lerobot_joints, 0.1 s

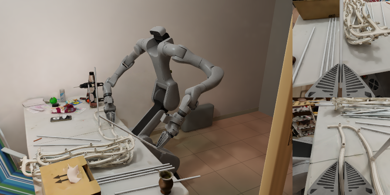R joints -92 -61 -17 -106 17 -7 40, 198 -150 19, 23 67 -71, 94 -33 0, 15. L joints 129 44 -45 -119 -36 42 -30, 196 479 116, 56 -17 -81, -29 -96 0, 7. Base. Camera 1039 1577 941, -53 -78 -34, -83 56 0
{"right_j1.pos": -91.6, "right_j2.pos": -60.8, "right_j3.pos": -17.2, "right_j4.pos": -106.0, "right_j5.pos": 17.0, "right_j6.pos": -7.2, "right_j7.pos": 40.2, "right_grip.pos": 13, "left_j1.pos": 128.8, "left_j2.pos": 44.4, "left_j3.pos": -44.6, "left_j4.pos": -119.2, "left_j5.pos": -35.7, "left_j6.pos": 42.1, "left_j7.pos": -30.3, "left_grip.pos": 6, "forward.pos": 0.0, "left.pos": 0.0, "turn_left.pos": 0.0}

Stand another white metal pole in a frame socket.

{"right_j1.pos": -91.6, "right_j2.pos": -60.8, "right_j3.pos": -17.2, "right_j4.pos": -106.0, "right_j5.pos": 17.0, "right_j6.pos": -7.2, "right_j7.pos": 40.2, "right_grip.pos": 7, "left_j1.pos": 130.0, "left_j2.pos": 35.1, "left_j3.pos": -42.5, "left_j4.pos": -123.2, "left_j5.pos": -31.9, "left_j6.pos": 32.7, "left_j7.pos": -30.7, "left_grip.pos": 0, "forward.pos": -0.1, "left.pos": 0.1, "turn_left.pos": 0.0}
